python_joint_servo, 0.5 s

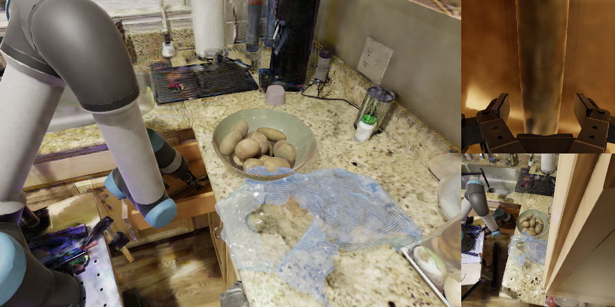R joints -167 -47 136 -204 -92 184, 452 237 -126, 42 7 -90, -15 99 0, 62. Camera 259 -353 606, 36 62 -70, 86 -50 0
arm.servo_j([-2.909, -0.826, 2.371, -3.555, -1.604, 3.215])
arm.gripper.move(0.062)

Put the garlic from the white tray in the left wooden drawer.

arm.servo_j([-2.904, -0.969, 2.426, -3.436, -1.599, 3.200])
